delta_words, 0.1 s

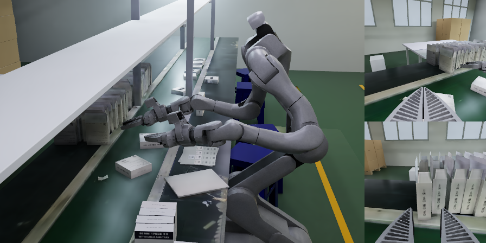R -301 748 1991, -94 33 2, 2 0 100, 51. L -143 638 1552, -77 29 56, 59 0 81, 0. Base. Camera 848, 0 34 94, 100 0 0

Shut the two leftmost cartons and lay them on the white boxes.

R left 15 down 14 near 1 ccw 1 tipleft 2 open 1 L tipaway 0 B500500500
